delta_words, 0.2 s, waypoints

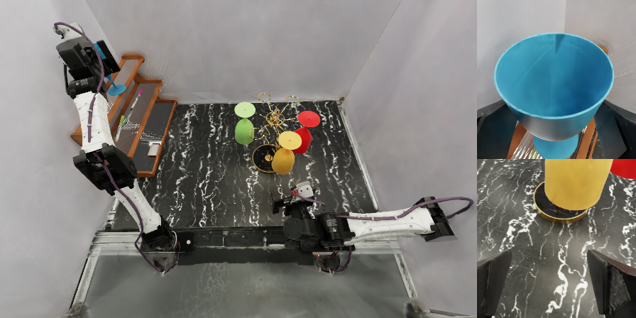R 154 701 278, -24 18 95, 97 -4 25, 88. L -520 443 683, -36 12 92, 93 -4 37, 79. Camera 851, -2 86 51, 100 3 0

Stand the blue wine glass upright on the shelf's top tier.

R right 11 down 2 away 19 tipaway 3 cw 5 tipleft 2 L left 9 up 17 near 7 tipaway 2 ccw 1 tipleft 3 close 21
